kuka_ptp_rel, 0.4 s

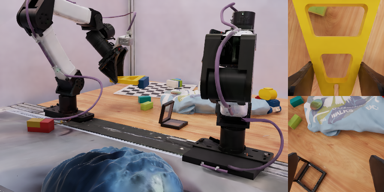R joints 16 24 25 -15 -24 12, 205 -174 205, 74 62 -25, 55 -78 -30, 87. L joints 1 57 43 -58 41 68, 184 220 130, 22 -65 -72, -96 -29 -4, 54. Camera -823 -605 365, 80 56 -23, 58 -82 0

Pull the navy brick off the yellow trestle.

R: PTP_REL {A1 4.72, A2 3.72, A3 0.97, A4 0.62, A5 -1.98, A6 -4.40}
L: PTP_REL {A1 -16.20, A2 -4.46, A3 0.08, A4 2.42, A5 -5.18, A6 -12.72}
L: GRIP(12.9)
